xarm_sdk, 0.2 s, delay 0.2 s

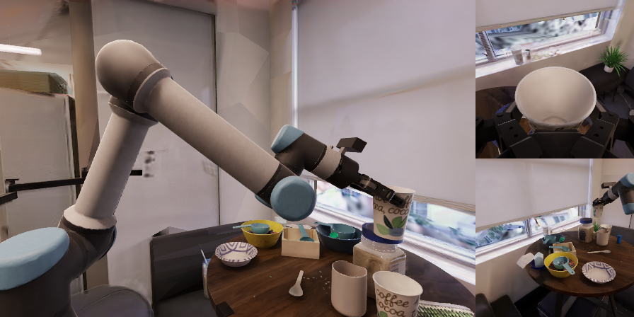R 726 -220 280, 76 -42 -50, -48 -88 1, 80. Camera 163 -551 414, 44 89 -6, 90 -44 -1
arm.set_servo_cartesian([726.1, -220.1, 280.5, 179.2, -60.0, -28.2])
arm.set_gripper_position(800)

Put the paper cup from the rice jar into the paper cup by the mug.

arm.set_servo_cartesian([676.4, -264.2, 229.4, 179.6, -62.5, -31.0])
